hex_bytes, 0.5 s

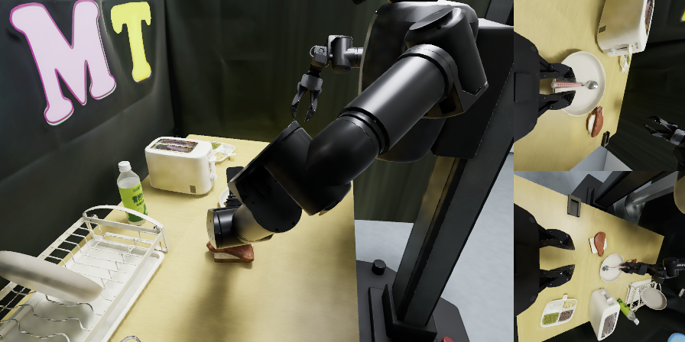R 166 451 1124, -30 80 -53, -95 -24 18, 37. L -24 613 779, 12 51 85, 99 -13 -6, 22. Camera 662, 0 52 85, 100 0 0

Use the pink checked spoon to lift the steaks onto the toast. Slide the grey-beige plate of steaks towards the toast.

8008008008008008009A58AF80D71180680D7FE9E9
